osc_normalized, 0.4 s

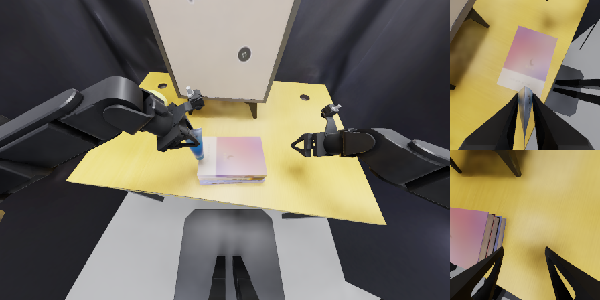R 450 -244 137, 48 27 -84, 17 -96 -21, 70. L 418 109 215, 15 -50 -85, -95 -31 2, 24. Base. Camera 221 24 503, 50 0 -87, 0 -100 0

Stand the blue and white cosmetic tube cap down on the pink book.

[0.000, 0.000, 0.000, 0.000, 0.000, 0.000, -0.41, 0.024, -0.370, 0.019, -0.013, -0.006, -0.017, 0.61, 0.000, 0.000, 0.000]
